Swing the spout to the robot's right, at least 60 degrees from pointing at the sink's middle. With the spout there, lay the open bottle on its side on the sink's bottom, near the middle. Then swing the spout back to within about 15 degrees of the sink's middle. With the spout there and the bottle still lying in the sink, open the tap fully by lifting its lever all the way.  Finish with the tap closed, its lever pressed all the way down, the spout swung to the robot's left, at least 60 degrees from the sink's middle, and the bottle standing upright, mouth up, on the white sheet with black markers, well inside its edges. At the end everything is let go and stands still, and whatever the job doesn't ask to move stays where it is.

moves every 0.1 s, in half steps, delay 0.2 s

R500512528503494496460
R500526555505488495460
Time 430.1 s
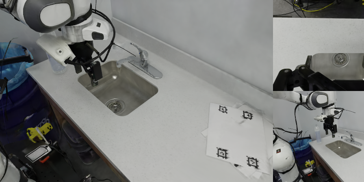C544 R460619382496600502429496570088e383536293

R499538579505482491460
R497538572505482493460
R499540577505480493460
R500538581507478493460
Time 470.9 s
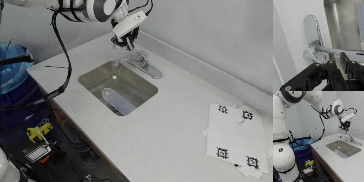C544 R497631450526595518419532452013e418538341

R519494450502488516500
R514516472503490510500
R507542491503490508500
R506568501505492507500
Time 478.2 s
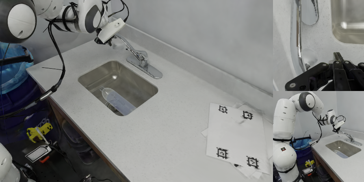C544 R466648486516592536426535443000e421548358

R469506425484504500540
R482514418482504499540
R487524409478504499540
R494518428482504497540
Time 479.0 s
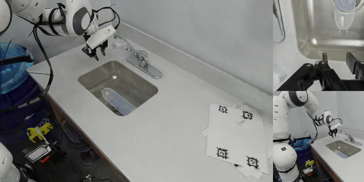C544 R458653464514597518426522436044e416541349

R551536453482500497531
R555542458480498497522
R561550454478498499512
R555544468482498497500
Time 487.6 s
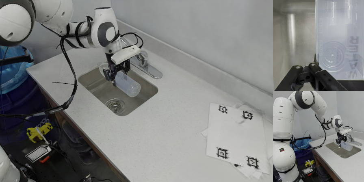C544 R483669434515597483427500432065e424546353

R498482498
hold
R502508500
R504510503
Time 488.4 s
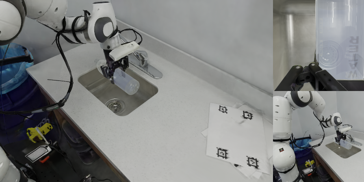C544 R482664433514598484428499431065e423543350

R504504511
R506502511
R506500511
R505500509
R503500507
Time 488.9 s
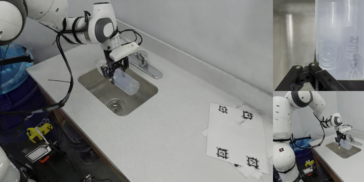C544 R482664433514598484428499431065e423544350

hold
hold
hold
hold
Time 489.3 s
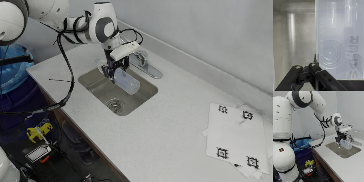C544 R482664434514598484428499431065e423544351

hold
R520486485512506502490
R543472470521510505490
R559460454527514506490
R570448436531516509490
R567442427533516507490
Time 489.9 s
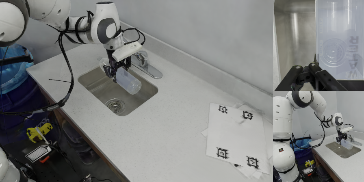C544 R486664435512599490425502434065e424544349

R559442428533514507490
R553444429533514507490
R550448433533514507490
R550450437533514507490
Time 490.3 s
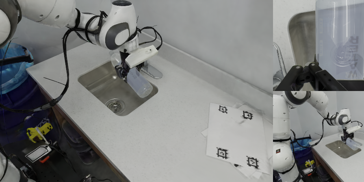C544 R499657427507600505419509442065e425541342

R553452439534514505490
R557454440534514505490
R559454442534514505490
R563458443534514505490
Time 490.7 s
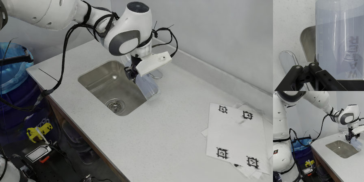C544 R509650420504598521414514451065e424538335

R567460445534516505490
R570460448534516505490
R550468463524512503490
R553468467524510503490
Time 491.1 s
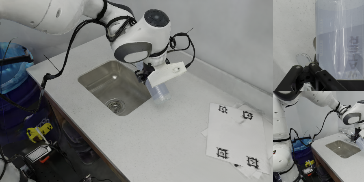C544 R520645412503593537410518461065e425538332

R557468470527510506490
R569468468531512509490
R561476473523510507490
R569480470523510507490
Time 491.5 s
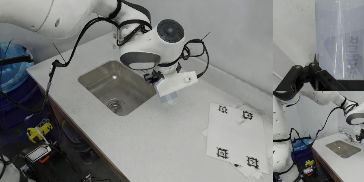C544 R528641407504587549407521470065e427538330

R574482475527510508490
R583480474531512509490
R572484476525510506490
R577486473525510506490
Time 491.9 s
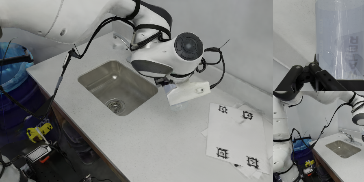C544 R538638402505581558405521479065e431539329

R581484473527510506490
R589482473531512509490
R576486477527510506490
R581488473527510506490
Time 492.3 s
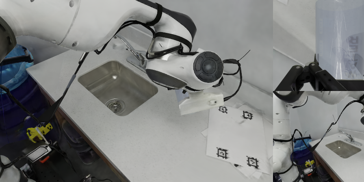C544 R548636397507573568403520488065e437542328

R585488474529510508490
R593486473531512509490
R580488475527510506490
R585488474527510506490
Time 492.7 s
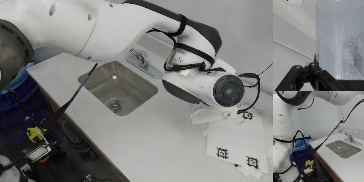C544 R561635392509563577402518497065e445547327

R587488472529510506490
R593486471533512507490
R580488475527510506490
R583490474529510506490
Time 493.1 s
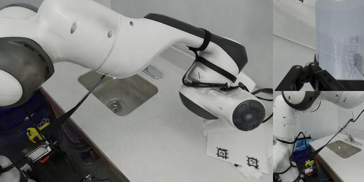C544 R571634388512555583401515504065e452552325

R587488474529512508490
R595484474533514509490
R582486478529512508490
R584486476531512511490
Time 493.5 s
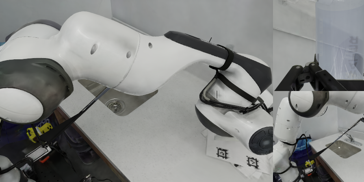C544 R582633383516545588402513512065e460559323

R589486475532512513490
R597484472536514513490
R582488476531510511490
R568518480527508510490
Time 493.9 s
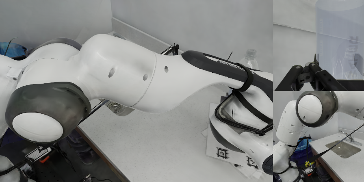C544 R593632378521535591402509520065e467567320

R555542486523506509490
R546552493521504509490
R536554499517502509490
R530546502513502506490
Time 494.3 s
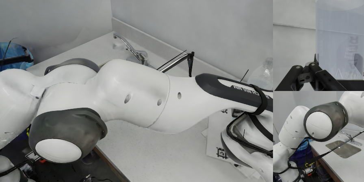C544 R602635374525527593403505525065e473577317

R523534505511502506490
R518522505512500504490
R512516502510500503490
R510512501510502503490
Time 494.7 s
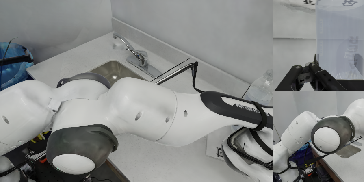C544 R605644374525525594403502525065e476585316

R506510499510502503490
R504510499510502503490
R504508499510502503490
R502508498510502501490
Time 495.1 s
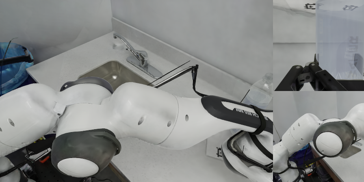C544 R606647375525525594403502525065e477588316

R498506498508500501490
R500504498508500501490
R500500498508500501490
R500498498508500501490
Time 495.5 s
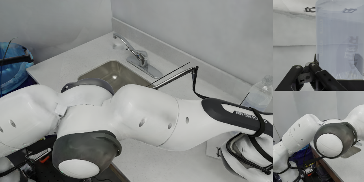C544 R605649374525525594403501525065e478589316

R500498498508500501490
R500498498508500501523
R500498498508500501523
R500498500508500501523
R498508498504500501515
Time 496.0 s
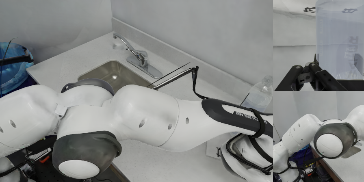C544 R606649374525524594403501526069e478589316

R496526497497500504506
R494534499
R494530501
R496522501
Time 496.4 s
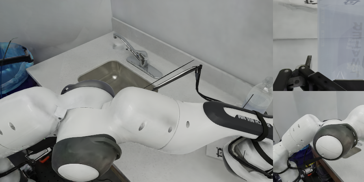C544 R606646374525520595403500526088e478589315

R498512502
R498504502
hold
hold
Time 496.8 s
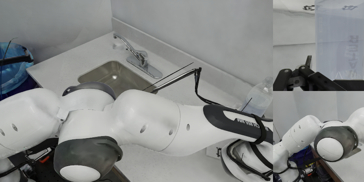C544 R606649374525520595403499525088e478591315

R488494474
R475488450
R468482427
R458478413
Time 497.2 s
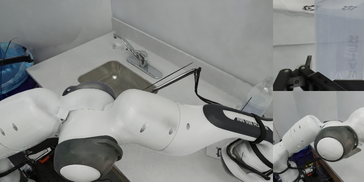C544 R606649374525521595403499525088e478590314

R453464408
R451454410
R457434419
R464416428
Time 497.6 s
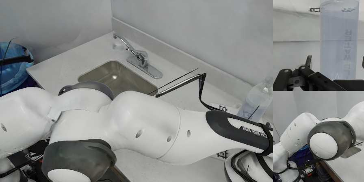C544 R604646361526522594404500527088e476586310

R468434455
R471458478
R473484494503498507500
R473500502503498508500
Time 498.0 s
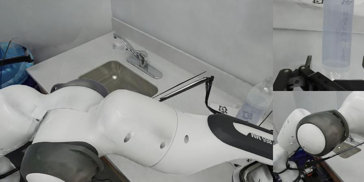C544 R603636351526522594404503526088e474580306

R475504502503498508500
R482500501501500506500
R488494500
R492490499
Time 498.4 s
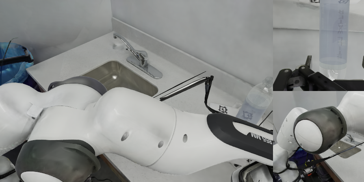C544 R600636351525521594403501526088e473578306

R496492497
hold
R502502498
R504506499
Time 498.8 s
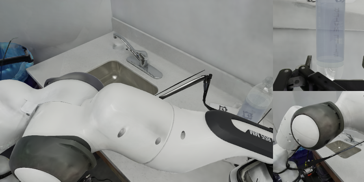C544 R599634351525522594403500526088e472576306

R506506499
R506504499
R506502499
R506502499
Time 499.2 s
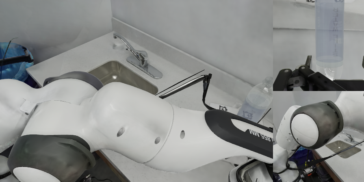C544 R599635351525522594403499526088e472576306

R506502499
R506502499
R506502499
R506502499
R506502499
R506502501
R506502501
R506502501
R504500501
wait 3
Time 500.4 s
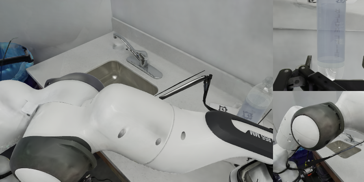C544 R599635350525522594403500526088e472576306

done
